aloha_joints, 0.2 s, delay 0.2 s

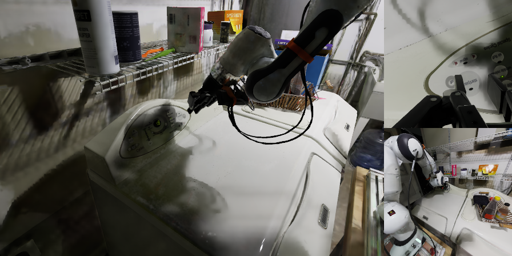R joints -1 19 4 -126 -22 179 43, 680 76 129, 54 5 -84, 26 94 23, 30. Camera 276 683 478, 48 -72 -50, -81 -58 5
[-0.017, 0.323, 0.076, -2.200, -0.375, 3.125, 0.758, 0.35]

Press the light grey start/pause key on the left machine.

[-0.064, 0.206, 0.126, -2.320, -0.343, 3.109, 0.736, 1.00]
